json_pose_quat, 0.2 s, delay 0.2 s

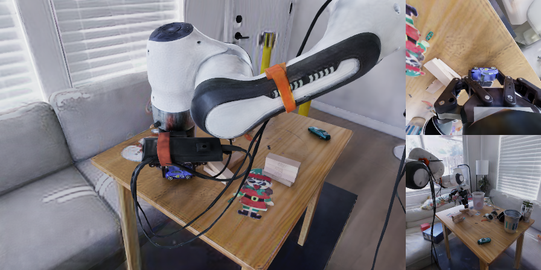R 667 200 14, 12 -16 -98, 77 63 -1, 67. Camera 332 591 434, 48 -70 -52, -82 -57 1
{"arm": {"position": [0.667, 0.200, 0.014], "rotation": [0.092, 0.425, 0.899, -0.047], "gripper": 0.067}}

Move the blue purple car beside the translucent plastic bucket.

{"arm": {"position": [0.667, 0.202, 0.008], "rotation": [0.091, 0.436, 0.894, -0.046], "gripper": 0.027}}
